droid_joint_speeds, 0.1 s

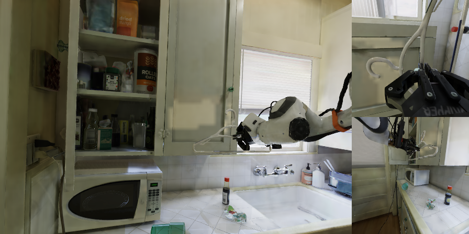R joints 11 -14 -30 -119 -147 172 51, 632 -197 462, 91 -35 -20, -19 7 -98, 6. Camera 104 509 558, 83 -55 -1, -55 -83 4

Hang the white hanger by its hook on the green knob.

[0.37, -0.11, -0.31, 0.05, -0.46, -0.21, 0.30, 1.00]
